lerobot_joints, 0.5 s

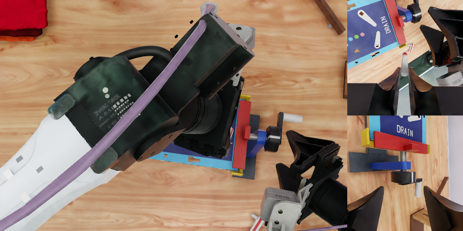R joints 21 39 21 -15 -22 -69, 237 -183 133, 59 63 -50, 70 -10 71, 63. L joints -50 109 116 -67 11 -33, 243 -64 241, 16 -49 -86, -38 -83 41, 12. Camera 148 -1 755, 24 0 -97, 0 -100 0
{"right_j1.pos": 20.7, "right_j2.pos": 39.2, "right_j3.pos": 21.2, "right_j4.pos": -15.1, "right_j5.pos": -22.4, "right_j6.pos": -69.1, "right_grip.pos": 71, "left_j1.pos": -50.5, "left_j2.pos": 109.0, "left_j3.pos": 115.7, "left_j4.pos": -66.8, "left_j5.pos": 10.9, "left_j6.pos": -32.9, "left_grip.pos": 13}

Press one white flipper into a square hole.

{"right_j1.pos": 20.8, "right_j2.pos": 39.7, "right_j3.pos": 21.2, "right_j4.pos": -15.1, "right_j5.pos": -22.4, "right_j6.pos": -69.2, "right_grip.pos": 72, "left_j1.pos": -55.7, "left_j2.pos": 116.5, "left_j3.pos": 119.1, "left_j4.pos": -72.5, "left_j5.pos": -6.0, "left_j6.pos": -20.8, "left_grip.pos": 0}
